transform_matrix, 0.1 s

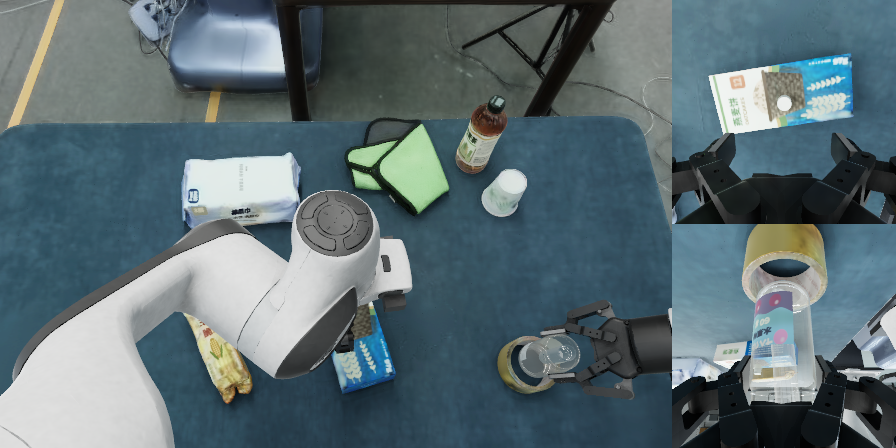R 255 -379 144, 1 77 -63, -100 2 0, 53. L 335 -51 174, 0 0 -100, -99 -10 0, 85. Camera 167 -51 885, 40 0 -92, -4 -100 -1
right matrix: -0.008 -1.000 0.014 0.255 -0.633 0.016 0.774 -0.379 -0.774 -0.003 -0.633 0.144; gripper: 0.053
left matrix: 0.102 -0.995 0.002 0.335 -0.995 -0.102 0.003 -0.051 -0.003 -0.002 -1.000 0.174; gripper: 0.085

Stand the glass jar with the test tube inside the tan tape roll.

right matrix: -0.009 -1.000 0.007 0.255 -0.642 0.012 0.767 -0.382 -0.767 0.002 -0.642 0.125; gripper: 0.012
left matrix: 0.102 -0.995 0.001 0.334 -0.995 -0.101 0.004 -0.051 -0.004 -0.001 -1.000 0.174
